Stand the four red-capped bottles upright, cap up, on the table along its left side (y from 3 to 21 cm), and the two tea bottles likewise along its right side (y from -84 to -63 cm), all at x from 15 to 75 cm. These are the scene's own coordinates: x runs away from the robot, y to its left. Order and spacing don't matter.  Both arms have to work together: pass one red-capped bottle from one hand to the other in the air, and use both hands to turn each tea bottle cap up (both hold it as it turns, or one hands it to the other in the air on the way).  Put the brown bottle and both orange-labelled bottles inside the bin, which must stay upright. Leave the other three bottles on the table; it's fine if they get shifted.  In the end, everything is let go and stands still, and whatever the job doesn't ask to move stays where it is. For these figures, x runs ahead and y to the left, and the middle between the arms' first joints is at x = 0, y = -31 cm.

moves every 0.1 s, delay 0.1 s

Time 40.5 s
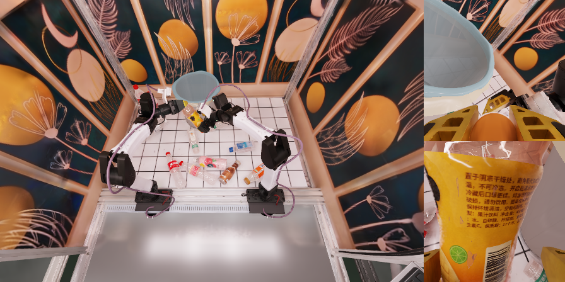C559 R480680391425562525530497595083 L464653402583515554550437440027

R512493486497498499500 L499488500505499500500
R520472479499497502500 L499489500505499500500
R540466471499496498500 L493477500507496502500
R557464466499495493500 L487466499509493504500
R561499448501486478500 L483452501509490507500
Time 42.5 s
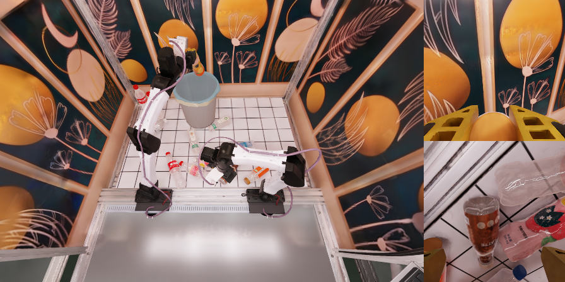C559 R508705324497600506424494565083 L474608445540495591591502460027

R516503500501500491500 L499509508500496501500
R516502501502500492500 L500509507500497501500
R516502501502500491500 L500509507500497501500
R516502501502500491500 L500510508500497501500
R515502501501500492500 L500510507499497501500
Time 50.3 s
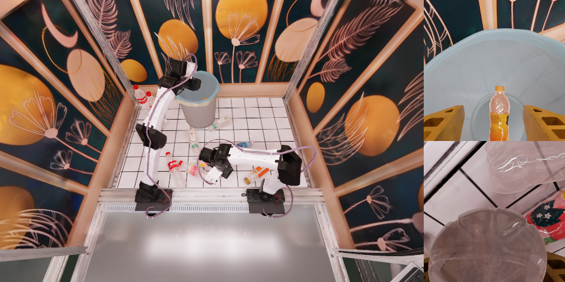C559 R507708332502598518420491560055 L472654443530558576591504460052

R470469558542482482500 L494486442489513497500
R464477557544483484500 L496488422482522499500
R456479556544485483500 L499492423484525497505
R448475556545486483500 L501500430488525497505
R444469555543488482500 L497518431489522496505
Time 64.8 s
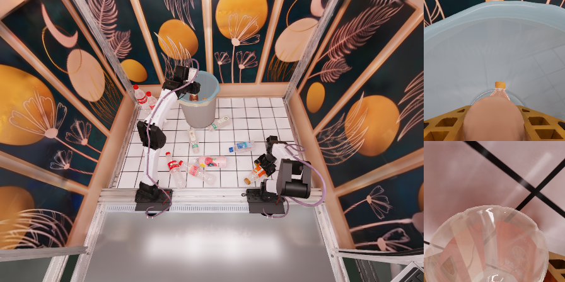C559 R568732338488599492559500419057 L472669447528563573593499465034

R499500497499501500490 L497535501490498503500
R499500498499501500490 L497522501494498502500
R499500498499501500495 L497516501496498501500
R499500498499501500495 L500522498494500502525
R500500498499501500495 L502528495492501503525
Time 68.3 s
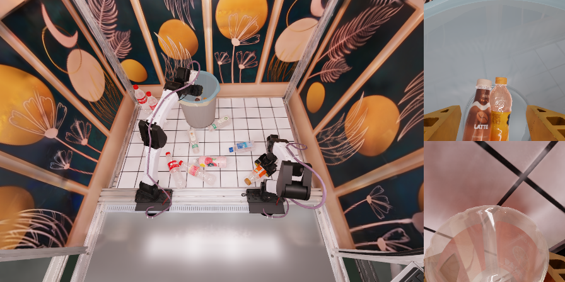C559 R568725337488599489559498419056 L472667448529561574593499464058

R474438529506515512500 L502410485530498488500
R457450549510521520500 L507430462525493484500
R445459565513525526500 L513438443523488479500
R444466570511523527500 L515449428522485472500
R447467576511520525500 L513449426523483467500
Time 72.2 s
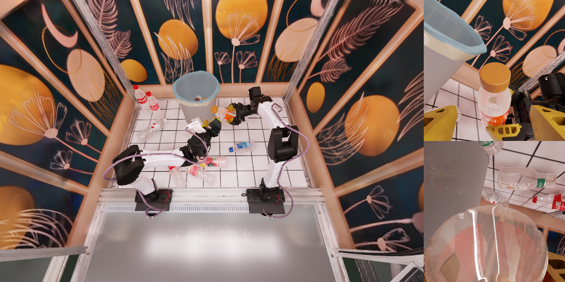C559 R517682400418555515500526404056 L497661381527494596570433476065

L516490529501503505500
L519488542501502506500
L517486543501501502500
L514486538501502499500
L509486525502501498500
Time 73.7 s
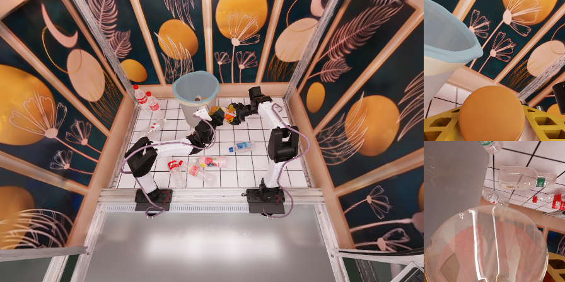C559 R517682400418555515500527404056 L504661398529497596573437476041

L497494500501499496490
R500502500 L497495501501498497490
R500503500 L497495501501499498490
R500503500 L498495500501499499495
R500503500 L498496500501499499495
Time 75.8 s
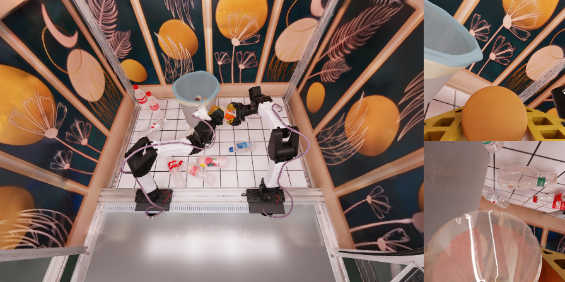C559 R517681400418555515500527404072 L503659398526494596571434476038

R500499501 L504506500498502503500
L505507500498503504500
L505507500498503504500
L505507500498503503500
L504507500498502503500
R507486494502499500500 L504507500498502503500
R514473488504498500500 L503506500498502503500
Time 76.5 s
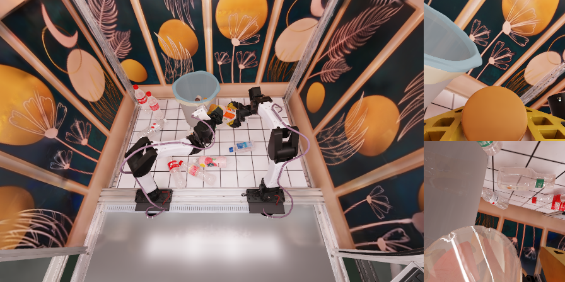C559 R517682400418555515501526404081 L502658398525492596570433476038

R525470483502497501500 L496483498500502507500
R534469480500496502500 L487460495502502512500
R537462479498496503500 L480447494502505522500
R535457478496496504500 L476440494501508530500
R523461486497497504500 L476441499499509532500
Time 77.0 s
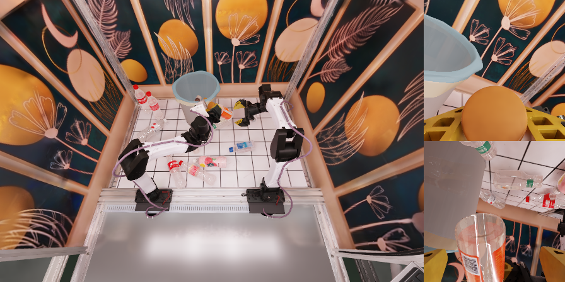C559 R529674397419558514502526403081 L499651398529498596579445474038

R514472493497499504500 L478452505496510533500
R505481494499500502500 L486469517493509531500
R501481494504500502500 L491481526490509528500
R498491500502501502500 L491481534492510525500
R496498506501501503500 L492482541492511524500
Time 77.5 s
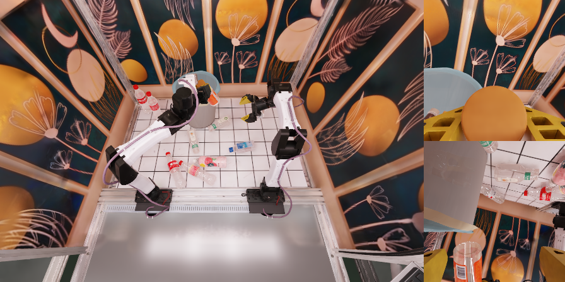C559 R534666395419557513503526403081 L487621406535506593590472468038

R496498506501501503500 L491496552494512525500
R497498506501501503500 L491504558496513524500
R498497506501501503500 L492515561498514522500
R498497506501501503500 L494520562500514521500
R498497506501501503500 L496519552501507512500
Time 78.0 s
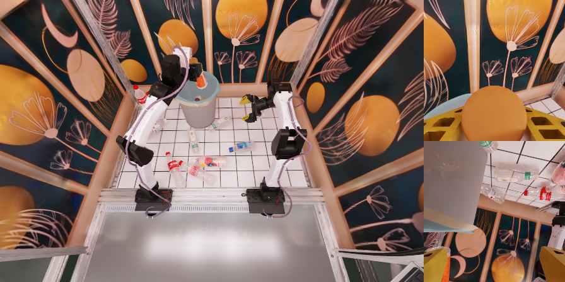C559 R534666395419557513502525403081 L478616431541516590591495460038

R497497506502501503500 L495514542502500503500
R497497505502501503500 L500510523
R498497503 L503500512503499498500
R499498501 L506495507503500497500
L506494506504500497500
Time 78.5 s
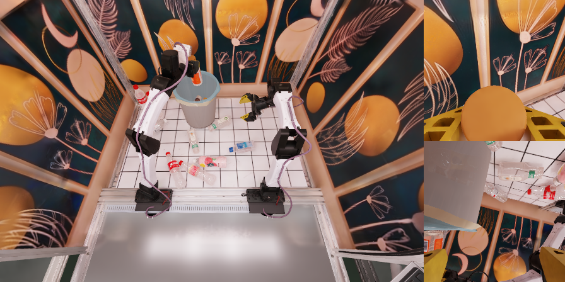C559 R534665397418556515501527404081 L475621440540519590591499460038

R499501498 L506494506504500497500
R500501498 L506497507503500498500
L505497507503500498500
R501498499 L503497506502499498500
R500498499 L502497504
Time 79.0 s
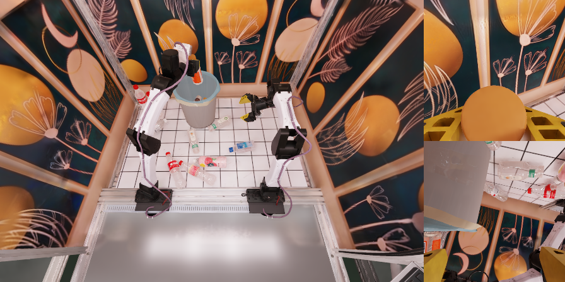C559 R534666397418555515500526403081 L476620441540518590591499460038

R500498499 L501495501
R500498499 L500495499
R500498499 L500497499
R500498499
R500498499
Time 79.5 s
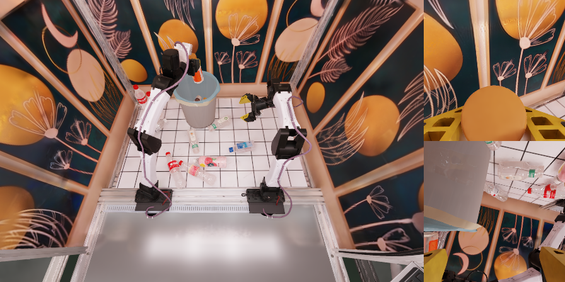C559 R534666397418555515500526403081 L476619442540516590591499460038

R500498499
R500498499
hold
hold
L500502499
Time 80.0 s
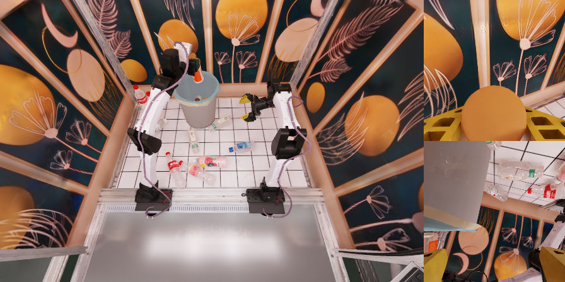C559 R534666397418555515500526403081 L476619442540515590592499460038

L500502499
L500502500
L500502500
L500502500
L500502500
L500502500
hold
L500502500
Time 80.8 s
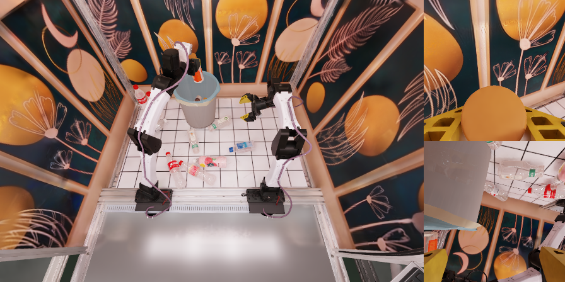C559 R534665397418555515500527404081 L476619442540515591592499460038

L500502500
L503520503495500501500
L506537506490499503500
L508556508484500505500
L509568508481500507500
L507571509481500507500
L506569508482500507500
L505569507483500506500
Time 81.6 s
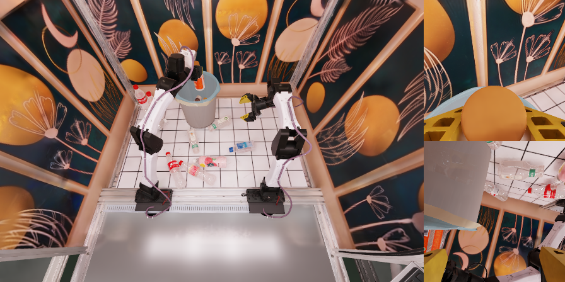C559 R534665397418555515500527404081 L479633443539529587592498460038

L504569506483500506500
L503568505483500507500
L503565504484500506500
L502564502485500506500
L501563500485500506500
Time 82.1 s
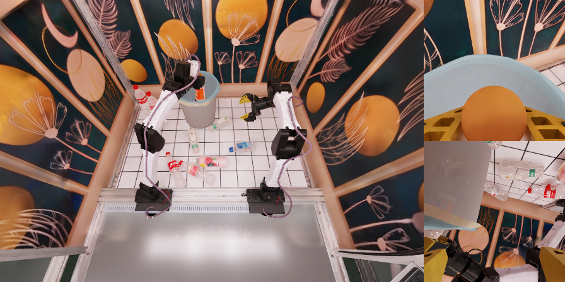C559 R534665397418555515500527404081 L480654445536547581592497461038

L501562500485500506500
L501562500486500506500
L500561499486500506500
L500560498486500506500
L500548498489500505500
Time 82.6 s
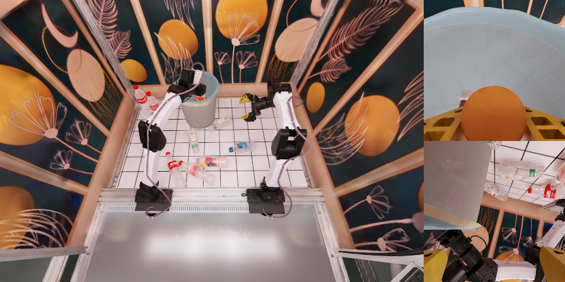C559 R534665397418555515500527404081 L481669446534557575592497461038

L499539497491500504500
L499523498495500502500
L498510500499499501500
L497509500498500502525
L495510500497502502525
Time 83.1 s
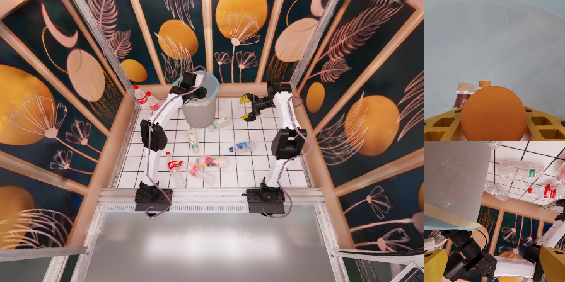C559 R534665397418555515500527404081 L481675446532561573592498461042

L496510499497502502515
L496510499497502502500
L497509499497502502500
L497509499497502502500
L497509499497502502500
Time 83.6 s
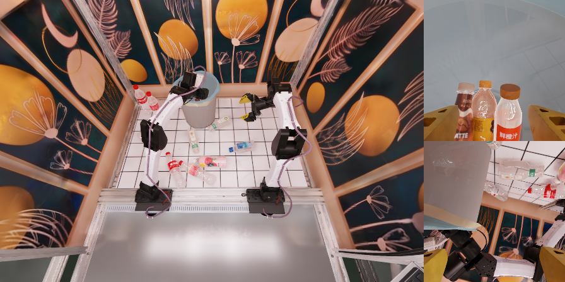C559 R534665397418555515500527404081 L481675446532561572592498461062

L497509499497502502500
L498508499498502502500
L499507499
L499504500
L499503500
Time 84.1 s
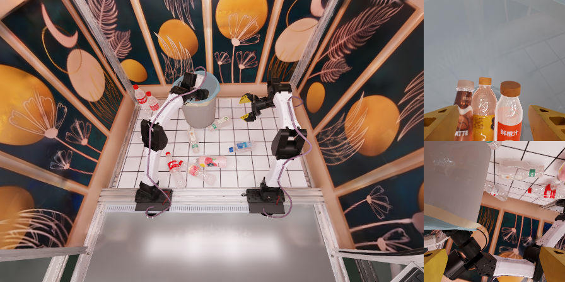C559 R534665397418555515500527404081 L481676445532563571592499460062

L499503500
L498502501
L498501501
L499501501
hold
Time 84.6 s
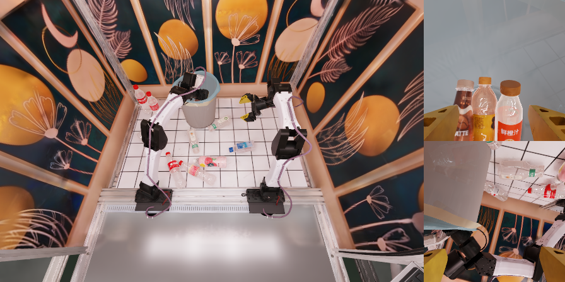C559 R534665397418555515500527404081 L480677445532563571591499459062

hold
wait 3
L500485501503499498500
L500470501506499497500
L498455503508498496500
L497445504510498496500
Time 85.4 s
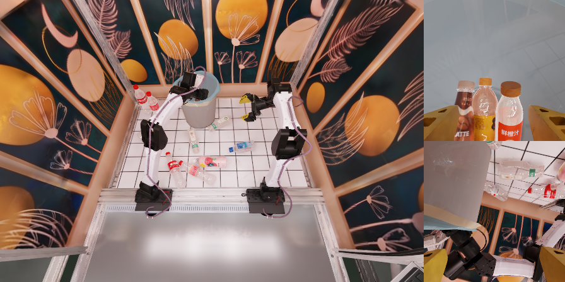C559 R534665397418555515500527404081 L481674446533562572591499459062

L486426491511496495500
L475416477511494495500
L463447449495490496500
L456464422484486496500
L450475406477482496500
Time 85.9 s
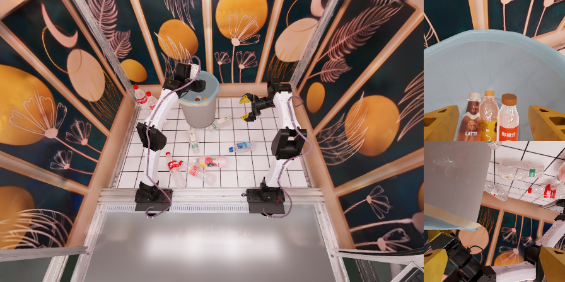C559 R534665397418555515500527404081 L475655439532559574593496463062

L448489402472480498500
L450505412472479497500
L452521418472479496500
L456537432474480494500
L461539444479481492500
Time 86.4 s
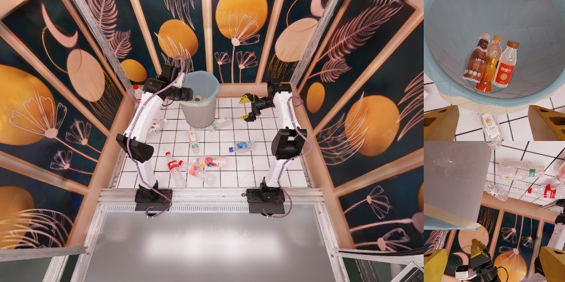C559 R534665397418555515500527404081 L460655411522577559597486483062

L466542456483481492495
L470543463486481492495
L470547459485480494500
L468549453483479495500
L467549444481478497500
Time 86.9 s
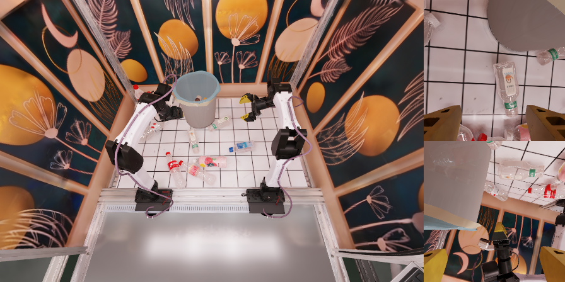C559 R534665397418555515500527404081 L445678393512592536598484511057

L467549440479477499500
L468548438480477499500
L469548436481476500500
L475539447483483502500
L482529462485491504500
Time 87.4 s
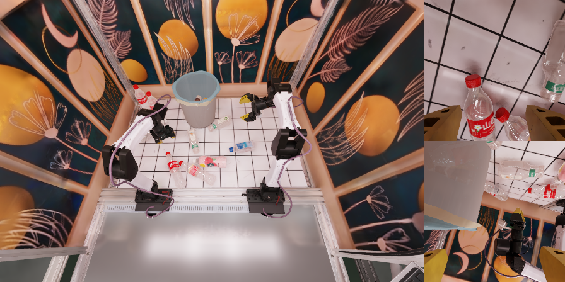C559 R534665397418555515500527404081 L431701372504600509592493539057

L490514480491496503500
L494509485494497502500
L495507486495498502500
L496506486495498502500
L496506486495498502500
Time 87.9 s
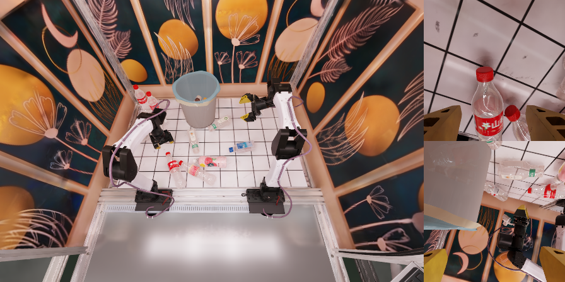C559 R534665397418555515500527404081 L429705368502600504590496543057

L496506486495498502500
L496504488496498502500
L496501491497498501500
L497499493
L497499495
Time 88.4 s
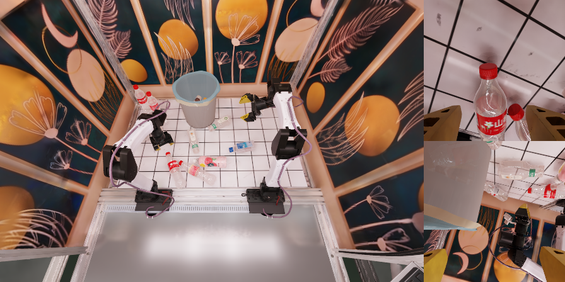C559 R534665397418555515500527404081 L428706366502600501590498544057

L498499496
L498498498
L499498499
L499498500
L499498501
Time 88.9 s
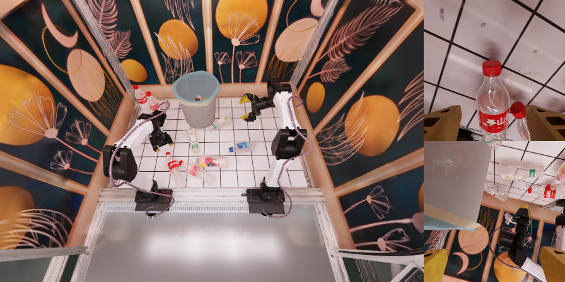C559 R534665397418555515500527404081 L428707365501600499589499545057

L499498501
L500498501
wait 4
L500508506501500501500
L500516511502499501500
L500534516505498501500
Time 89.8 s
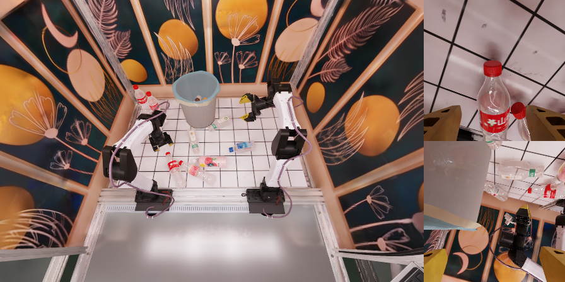C559 R534665397418555515500527404081 L427707365501600499589500545057

L501549522508496499500
L502556522508497499500
L503555523508498499500
L503547520506499499500
L502540515504500499500
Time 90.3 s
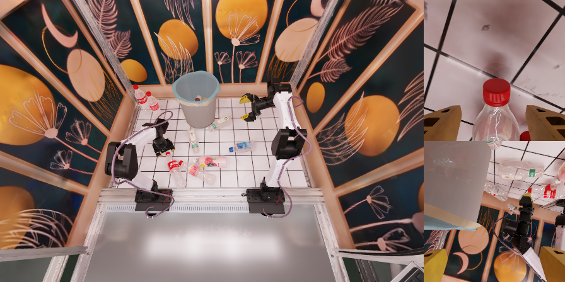C559 R534665397418555515500527404081 L427723364500600500588500547057

L503526515503500500500
L503515515
L503509508501500499495
L502508498499500499495
L502508498499500499490
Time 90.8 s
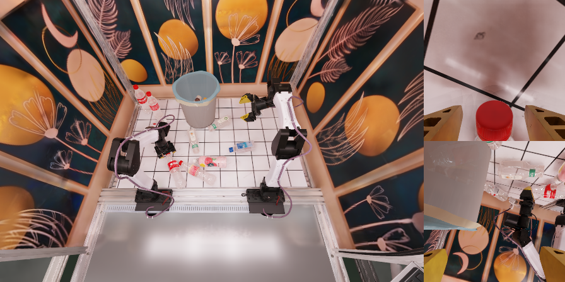C559 R534665397418555515500527404081 L427730365500600501588500547054

L502508498499500499490
L503506502500500499490
L503505503500500499490
L503505503501500499490
L503505503501500499490
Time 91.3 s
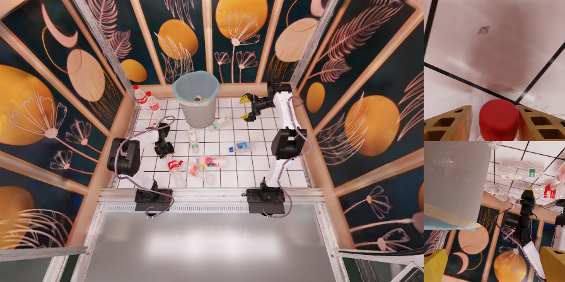C559 R534665397418555515500527404081 L427731364500600499588501547034

L503505503501500499490
L502504504500500499490
L502503503500500499490
L502503502500500499495
L502502502500500499495
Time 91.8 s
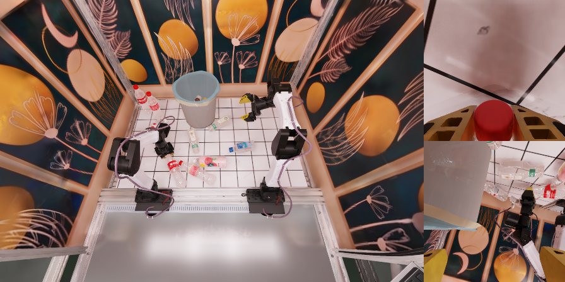C559 R534665397418555515500527404081 L427731364500600499588501548028

L502502501500500499495
L501502501500500499505
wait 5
L500486498499501500500
L499473496
L499449494498503500500
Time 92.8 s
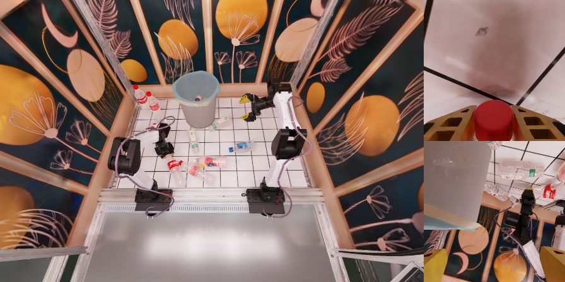C559 R534665397418555515500527404081 L427732364500600499588501548028

L498427491498503500500
L488412513513507498500
L478410529527510497500
L463414542539512500500
L458415550546514504500
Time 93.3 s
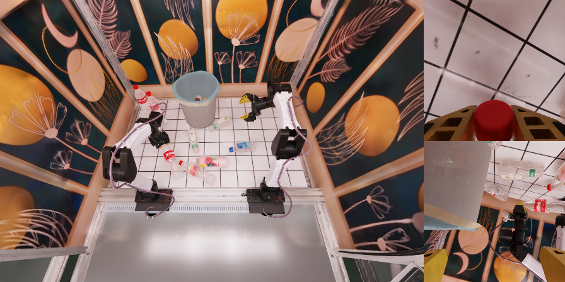C559 R534665397418555515500527404081 L423709373504599516589489545028

L459409555551513509500
L462399561555510512500
L462397557555506518500
L459397552553501523500
L460396548552497527500
